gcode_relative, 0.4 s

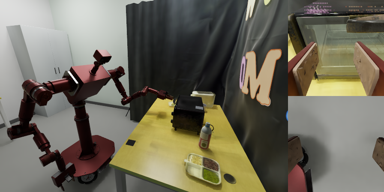R 320 -412 -319, 12 -1 -99, 2 -100 1, 74. L 837 461 182, 96 14 -26, 14 -99 -1, 37. Base. Camera 1143 -726 641, -44 83 -34, 88 47 0

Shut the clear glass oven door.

T2 G91 G1 X-38.3 Y-34.3 Z4.1 A-0.1 B-0.2 C0.1 S74.0
